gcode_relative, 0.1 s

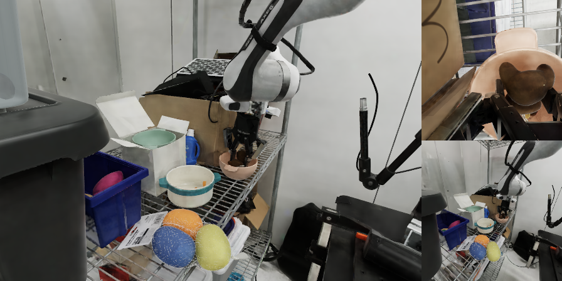R 637 -278 43, 12 0 -99, -99 1 -12, 45. Camera 345 349 372, 50 -79 -36, -83 -55 3

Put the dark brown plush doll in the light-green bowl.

G91 G1 X0.0 Y0.0 Z0.0 A0.0 B0.0 C0.0 S20.3
